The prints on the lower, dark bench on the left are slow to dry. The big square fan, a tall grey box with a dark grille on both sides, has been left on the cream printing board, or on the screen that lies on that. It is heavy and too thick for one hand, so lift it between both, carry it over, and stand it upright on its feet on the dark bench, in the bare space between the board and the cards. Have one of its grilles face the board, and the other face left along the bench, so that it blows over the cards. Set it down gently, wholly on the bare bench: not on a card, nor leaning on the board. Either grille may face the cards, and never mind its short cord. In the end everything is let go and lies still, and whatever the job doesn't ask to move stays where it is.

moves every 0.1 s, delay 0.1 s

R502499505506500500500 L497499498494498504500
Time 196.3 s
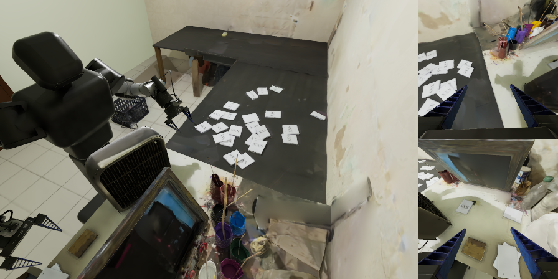C544 R362685307581558494492501400104e262627358 L465683466565557449437503423103e364658530

R504497509512500500500 L493498495489496509500
R507495513519500501500 L489498495484493515500
R509493517524500501500e509500477 L486496493479492518500
R510492518524500502500e511499475 L486495493479491520500
R510491517524500503500 L486496494480491521500
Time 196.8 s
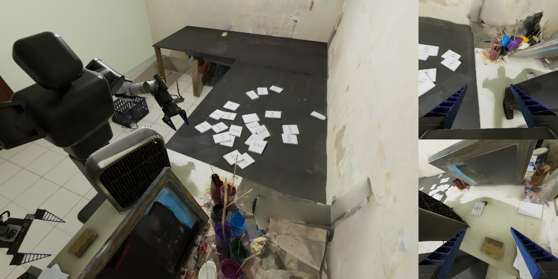C544 R366682315580558515490537407104e266625349 L458682461555556438452461422103e363659529

R510492518525499505500 L485495492480492521500
R510493518525499506500 L484495493481492523500
R510492519524499508500 L484494493482492524500
R510492519523499509500 L485494493483492523500
R510492519523499509500 L484495492483493524500
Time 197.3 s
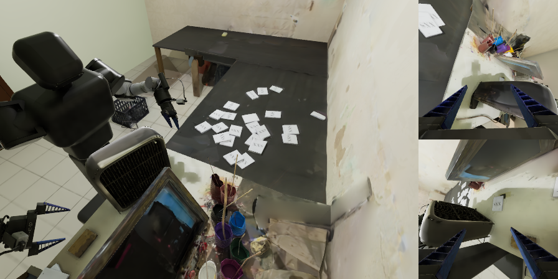C544 R370678325574555539485570430104e273621336 L450679457543553427485424436103e363659528

R510492519523499510500 L483495492484493525500
R510492518522498512500 L484495493486493526500
R510492518522497512500 L483495493486494527500
R509493518522497513500 L483496494487494527500
R509494518521497514500 L483497493488495528500
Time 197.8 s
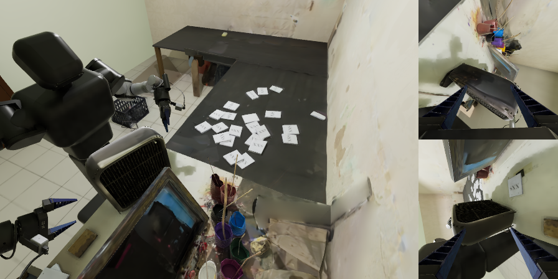C544 R376673336560545566468589468104e287618322 L440675452527547416537414464103e363659529

R509493518520497515500 L483498492489495529500
R509493518519496516500 L484498492490495529500
R508494518518495517500 L483498493491496529500
R509493517518495517500 L484498493492497529500
R509494517517495517500 L485498492493497530500
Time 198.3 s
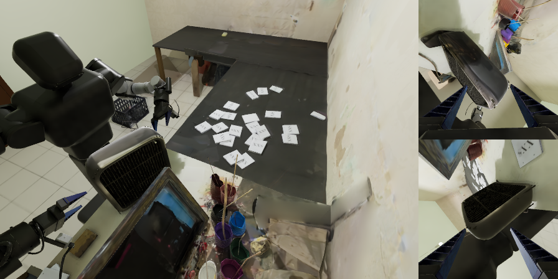C544 R380669346542534584441581497104e303622315 L431673447510540409580442484103e364657531

R508495517516494517500 L486498492493497530500
R507495517515493518500 L488499492494498530500
R507496516515493519500 L489499492496498531500
R506497514512494516500 L491499493497499527500
R505499512510494514500 L493500494498500522500
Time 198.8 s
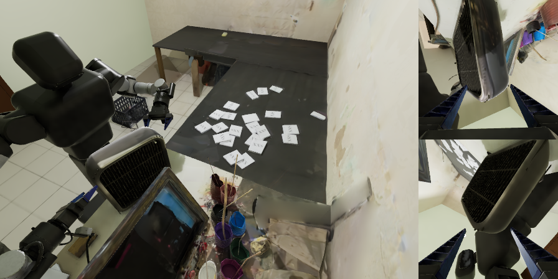C544 R383667355523520595417556508104e317632314 L425672443494532406599493491103e368655533

R503499508507495511500 L495500495499500517500
R502500506505496509500e517502500 L496500496499500513500
R501500503503498505500e510498499 L498500498499500507500
hold
hold
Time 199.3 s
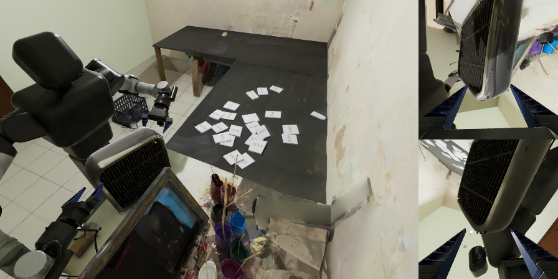C544 R384667358515514598410544508104e324636314 L423672442488529405599512491103e371654534

hold
hold
R502500503 L498501496
R504500506 L497502493
R504500507 L496501491
R504501507 L496500492
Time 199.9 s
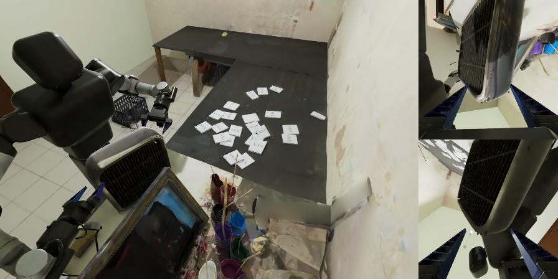C544 R385667359515514598410544508104e324635314 L422672440488529405599512491103e371654533

R503501506 L497500493
R503501506 L497501494
R503501506e503495498 L497501494
R502501505e503495498 L498501494
R501501503 L499500496
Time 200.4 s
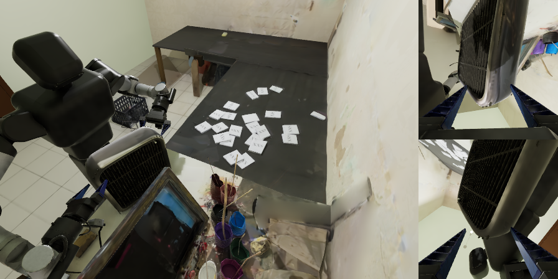C544 R386667362515514598410544508104e324635314 L421673437488529405599512491103e370655533

R502501503 L498500497
R503501503 L498500497
R503500504 L498500497
R502500504 L498500497
R502501504 L498500497
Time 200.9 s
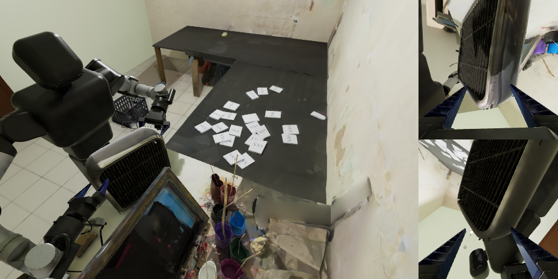C544 R387667363515514598410544508104e325635314 L420673435488529405599512491103e370656532

R502501504 L497501497
R502501504 L498501497
R502500503 L497500498
R502500502 L497499499
R501499501 L496499499500501501500
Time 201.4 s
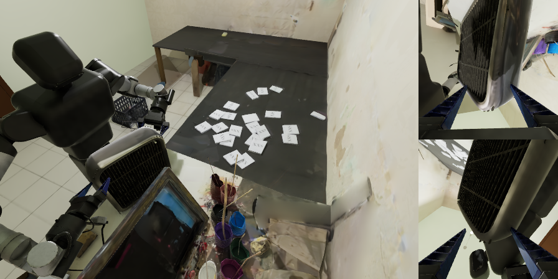C544 R388667364515514598410544508104e325635314 L419673434488529405599512492103e370656532

R501500501 L495499498
R502500501 L494499498499502500500
R502499501500500499500 L493498498
R502500501 L494498498
R502500501 L495498498
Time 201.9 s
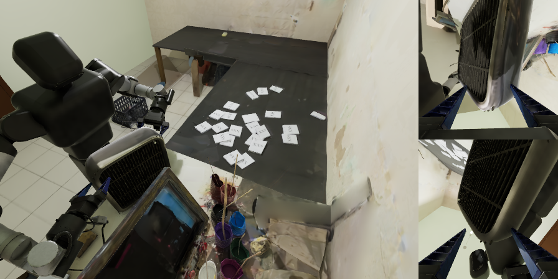C544 R388667364515514598411544507104e325635314 L419673434488529405599512491104e369656532

R502500501 L495498498
R502500501 L495498498
R502500501 L495498498
L495498498
L495498498
L495498498
L495498498
L495498498
L495498498
L495498498
L495498498
L495498498
R503499502 L492498496499503501500
R504498503501501499500 L489497495499503501500
R505497503 L487495494498504501500
R506496503 L486494494498504500500
R506495503502501498500 L485494494498504500500
R507494503502501498500 L484492493497505501500
R507493503502501498500 L484492493497505501500
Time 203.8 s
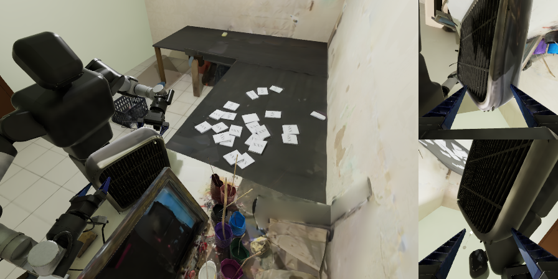C544 R388667364515514598411544507104e325635314 L419673434489529405599512492104e369656532

R507493503502501498500 L484491493497505500500
R507492503502501498500 L484490493497505500500
R507490503503501498500 L484489493497505500500
R507487503503501498500 L484486493497505500500
R508485503502502498500 L485483493497505500500
R510480504502501498500 L487479493497505500500
R513476504503501498500 L490476494497504500500
R519478509503505498500 L507479492498507499500
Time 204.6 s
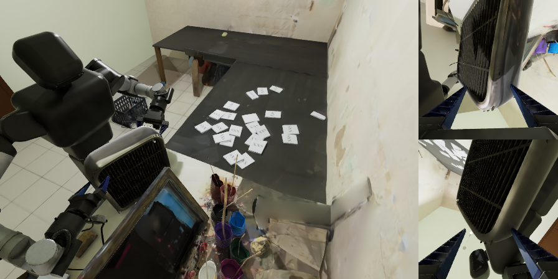C544 R388664364514515598410543506104e324633314 L419670434488530405599513492104e372655533

R523482514503509498500 L523484489499510498500
R521487521502515499500 L534489486500514497500
R517487526502518499500 L537492484500517498500
R500500500500500500500 L500500500500500500500
R500500500500500500500 L500500500500500500500
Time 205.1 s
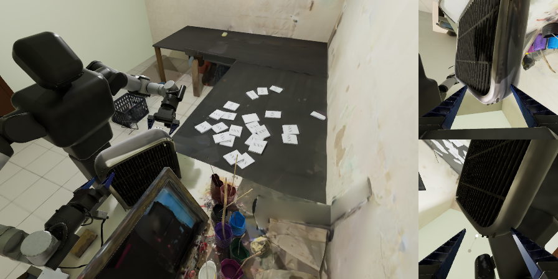C544 R393662367525516596412544516104e320630313 L434667432482533407598510485104e390654531

R506497500500504499500 L490495497
R498499498 L491497498
R499501498 L494498499e498500500
L497499499
L497499499
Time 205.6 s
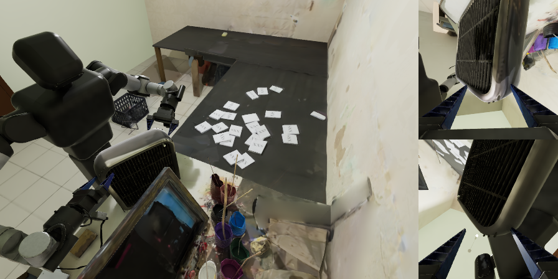C544 R394661367527516595412545517104e320630313 L432667432482533407598509484104e390654531

R497504498501500501500 L500502500
R495507497 L503506501499502501500
R496515499 L504514499499502502500
R497520501501500502500 L504520496500501502500
R500513503 L500513495
R502504503 L497505496
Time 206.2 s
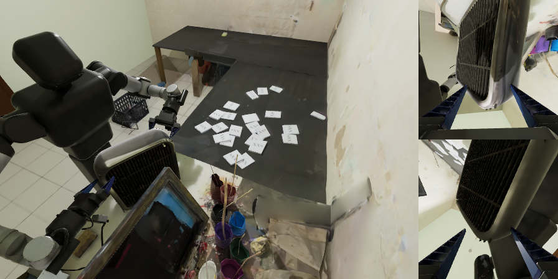C544 R393667366527515595412543518104e320634314 L434672431479531407598511482104e391656529

R503499502 L494501497500502501500
R503498501e500507503 L492500497499503501500
R504497501501500499500e500508503 L489500497499503501500
R506496501502501498500 L486499496499504501500
R507495502501502498500 L484497496499505501500
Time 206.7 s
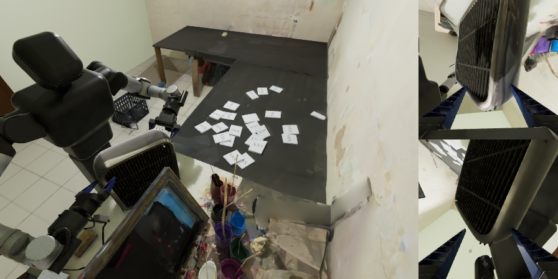C544 R393667367526515595411543517104e320636314 L434672430479531407598511482104e391657528

R508493502501502498500 L482496495499506501500
R509492502502502498500 L481495494498506501500
R509491502502502497500 L480494494498506501500
R509490503503502497500 L481494494498506501500
R510489503503502497500 L481493494497506501500
